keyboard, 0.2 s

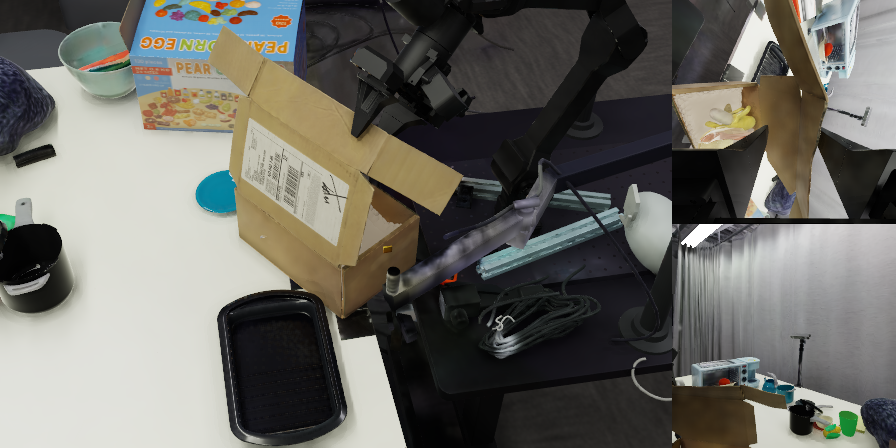R 42 752 904, -57 64 -51, -47 -77 -44, 53. Camera 1032, 0 71 70, 100 0 0

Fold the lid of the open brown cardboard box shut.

> d25 f17 w25 i1 e1
